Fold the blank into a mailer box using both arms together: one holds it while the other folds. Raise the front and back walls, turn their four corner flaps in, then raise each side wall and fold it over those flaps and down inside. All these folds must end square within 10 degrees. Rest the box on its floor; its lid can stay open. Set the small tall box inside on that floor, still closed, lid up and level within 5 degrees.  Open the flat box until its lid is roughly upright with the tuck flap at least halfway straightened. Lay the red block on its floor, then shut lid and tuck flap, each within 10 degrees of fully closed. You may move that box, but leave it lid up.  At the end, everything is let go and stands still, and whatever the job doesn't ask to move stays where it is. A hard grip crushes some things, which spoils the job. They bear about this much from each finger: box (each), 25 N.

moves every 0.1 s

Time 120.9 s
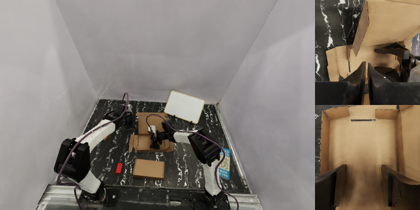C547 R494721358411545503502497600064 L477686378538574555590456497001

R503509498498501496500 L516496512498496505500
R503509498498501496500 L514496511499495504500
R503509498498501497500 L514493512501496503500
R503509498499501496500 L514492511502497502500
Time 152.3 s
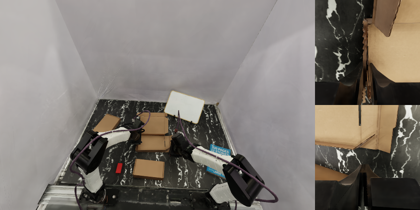C547 R524715337473580553595532501002 L477718363506591541600494499008

R501520509501503499500
R501513513502503499500
R501509518502503499500
R501508521
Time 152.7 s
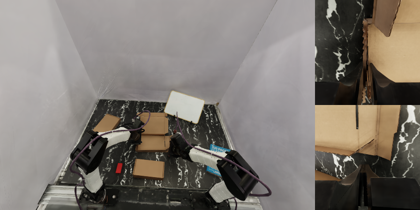C547 R524719338473581553595531501002 L477718363506591541600494499008

R499504526502502499500
R496500531502502500500
R491498530
R488499527
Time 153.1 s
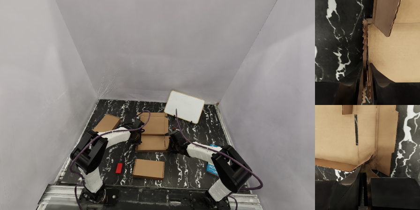C547 R523719345474580554595531499002 L477718363506591541600494499008

R488501521
R489502517
R494502511
R496503507
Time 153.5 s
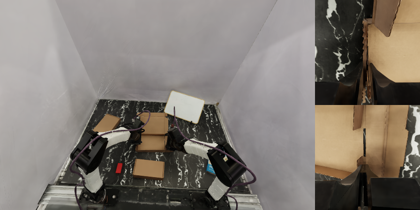C547 R520719350474580555595532499002 L477718363506591541600494499008

R501501503499499498500
R504499501498499497500
R509485504498498498500
R513471506499498500500
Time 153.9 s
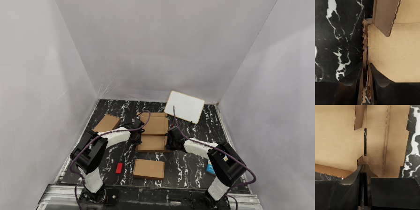C547 R520718350474581553595531500002 L477718363506591541600494499008

R522460512500498505534
R529453517502498509534
R534467518501498512525
R532484515499497512500
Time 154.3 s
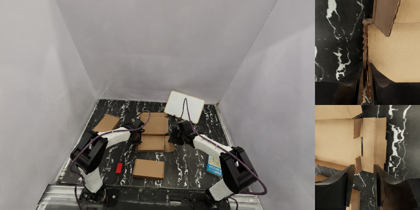C547 R530706356468576556592540499036 L477718363506591541600494499008

R526498509497496511500
R516508503497495509500
R509514499498495507500
R506519498498496505500
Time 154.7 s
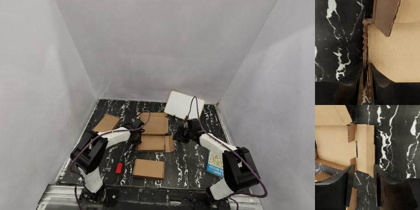C547 R537705358461574555588548499036 L477718363506591541600494499008

R505521499497497503500
R505517501498498502500
R503515500
R502516498
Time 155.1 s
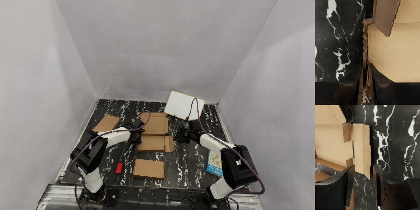C547 R537707358459574554587549499036 L477718363506591541600494499008

R501518497
R502519497498499500500
R502518498
R501514498
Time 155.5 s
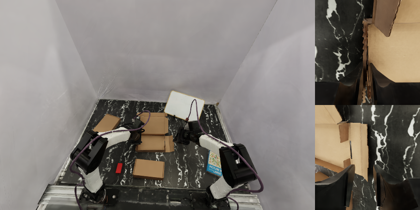C547 R537710358458574553587550499036 L477718363506591541600494499008

R502512498
R502510498
R502510497
R502510497
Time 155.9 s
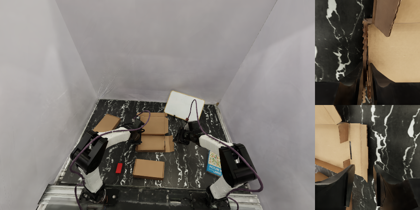C547 R537710358458573554587550499036 L477718363506591541600494499008

R502510497
R502509498
R502506499
R501502500
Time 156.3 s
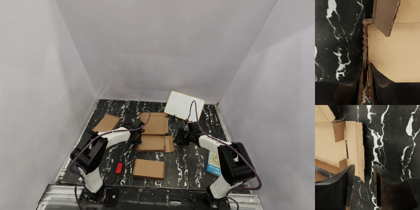C547 R538713357458574552587550499036 L477718363506591541600494499008

hold
hold
hold
R499501501500500500510
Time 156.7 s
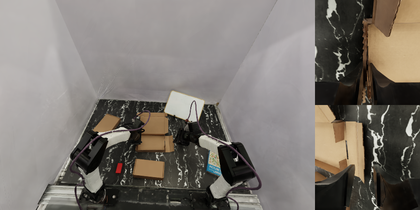C547 R538713357458574552587550499037 L477718363506591541600494499008

R497503502501500501510
R495508502500500500508
R493514500
R492515499
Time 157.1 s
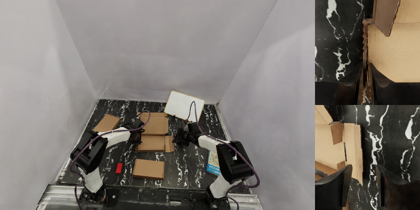C547 R538715358458574552587550499045 L477718363506591541600494499008

R493513499
R490507500
R487503501500502500500
R485502500
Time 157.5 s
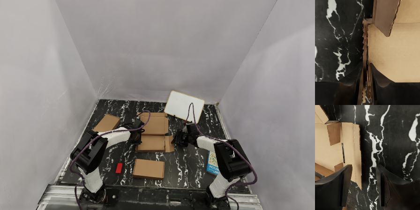C547 R536718358457574552586551500046 L477718363506591541600494499008

R486502500
R488502501
R490502501
R490501501
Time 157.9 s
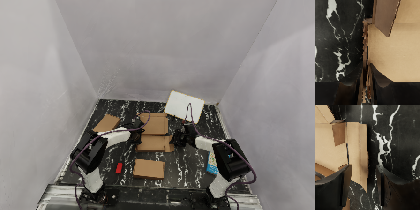C547 R533718358456573552586551500046 L477718363506591541600494499008

R490500501499502499500
R492500501
R493500502
R495500502
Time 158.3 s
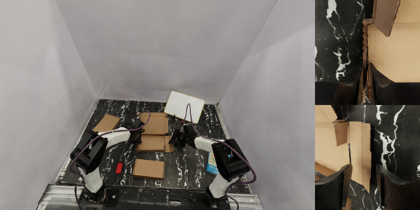C547 R531718357456573552586551500046 L477718363506591541600494499008

R495500502
R495500502
R495500502
R496500502
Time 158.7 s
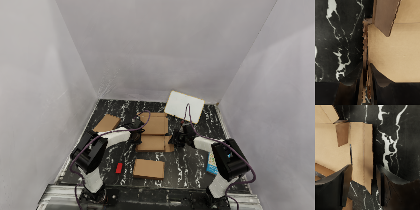C547 R530718358457573552586551500046 L477718363506591541600494499008

R499500502
hold
hold
hold
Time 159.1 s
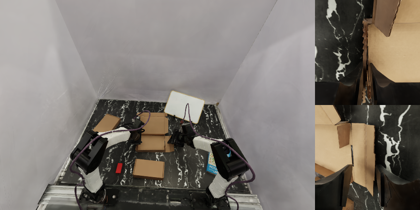C547 R530718358457573553586551499046 L477718363506591541600494499008

hold
R500498500500499500494
R499497501500499501494
R497496501501499505488
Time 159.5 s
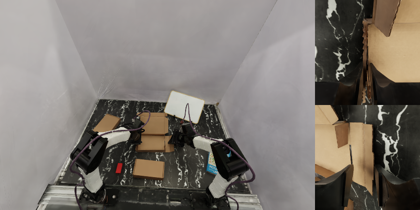C547 R530718358458574552587550498040 L477718363506591541600494499008

R496494503502499509488
R498495502501499514488
R499497500501499519488
R504499497499500517488
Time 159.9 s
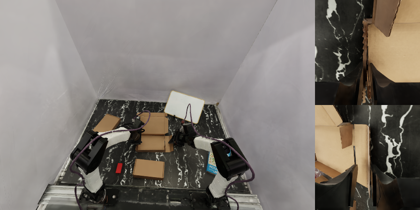C547 R530717358452571552582558497023 L477718363506591541600494499008

R505499495498500514488
R498490496500499506489
R495484496501499499491
R492481496501499490493
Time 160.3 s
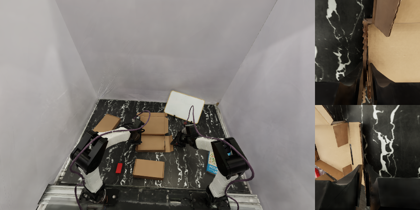C547 R531718357451571550580560494007 L477718363506591541600494499008

R490475499503499483500
R487471502505498478500
R488474502505499476500
R492481501504500474500
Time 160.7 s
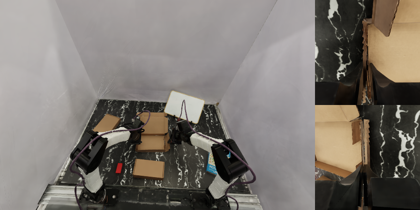C547 R524712358463578550590544497003 L477718363506591541600494499008

R497488500503501473500
R503494499502501478500
R505501499501501482500
R507505499500501485500
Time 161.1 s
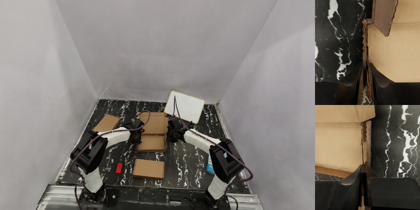C547 R521709358478583551596526498002 L477718363506591541600494499008

R504503500501501486500
R499500500501499487500
R500499500501499490500
R500499501501499492500
